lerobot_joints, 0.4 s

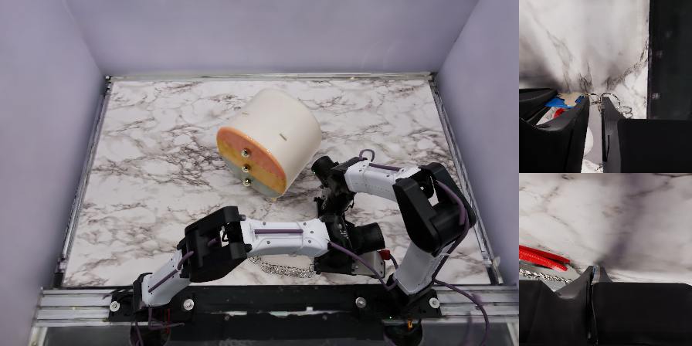R joints 29 101 53 -47 -19 37, 161 -125 13, -25 24 -94, -17 -96 -20, 3. L joints -79 126 99 -50 0 20, 98 -127 30, 5 -21 -98, -98 16 -8, 15. Camera -164 38 965, 49 0 -87, -1 -100 0
{"right_j1.pos": 29.0, "right_j2.pos": 101.2, "right_j3.pos": 52.7, "right_j4.pos": -47.3, "right_j5.pos": -18.9, "right_j6.pos": 36.6, "right_grip.pos": 4, "left_j1.pos": -79.3, "left_j2.pos": 126.1, "left_j3.pos": 98.6, "left_j4.pos": -49.8, "left_j5.pos": 0.2, "left_j6.pos": 20.1, "left_grip.pos": 16}

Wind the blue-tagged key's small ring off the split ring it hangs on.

{"right_j1.pos": 29.0, "right_j2.pos": 101.2, "right_j3.pos": 52.7, "right_j4.pos": -47.2, "right_j5.pos": -18.9, "right_j6.pos": 36.6, "right_grip.pos": 0, "left_j1.pos": -79.9, "left_j2.pos": 128.1, "left_j3.pos": 102.0, "left_j4.pos": -56.0, "left_j5.pos": -3.2, "left_j6.pos": 19.4, "left_grip.pos": 16}
